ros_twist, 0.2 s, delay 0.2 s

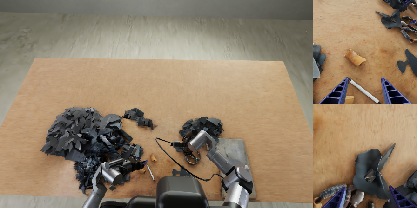R 424 -120 80, 12 26 -96, 99 1 12, 60. L 313 144 159, 46 -54 -71, -39 -84 39, 48. Camera 64 44 1333, 49 3 -87, 5 -100 0

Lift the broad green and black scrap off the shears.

right_twist: {linear: {x: 0.012, y: 0.025, z: -0.104}, angular: {x: 0.00, y: 0.00, z: 0.00}}
right_gripper: {position: 0.060}
left_twist: {linear: {x: 0.000, y: 0.000, z: 0.000}, angular: {x: 0.00, y: 0.00, z: 0.00}}
left_gripper: {position: 0.048}
